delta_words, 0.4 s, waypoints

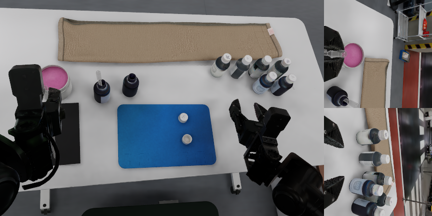R 414 781 361, 14 46 88, 99 -1 -15, 55. L -157 676 300, -13 67 73, 99 0 17, 9. Camera 855, 17 91 38, 98 -18 0

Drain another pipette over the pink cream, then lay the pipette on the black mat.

R left 67 down 11 near 50 tipnear 2 ccw 17 close 9 L right 14 down 66 near 4 tipnear 29 cw 2 tipright 4 close 8
